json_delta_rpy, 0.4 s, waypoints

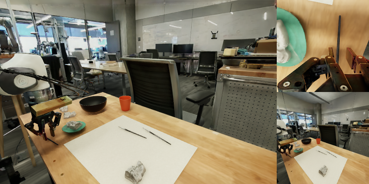R 352 173 26, 0 0 -100, -98 -19 0, 25. Camera 240 -468 387, 70 64 -31, 67 -74 -2

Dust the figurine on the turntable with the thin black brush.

{"arm": {"position": {"x": 3.8, "y": 1.8, "z": -10.4}, "rotation": {"roll": -0.1, "pitch": 0.1, "yaw": -0.8}, "grip": 0.29}}
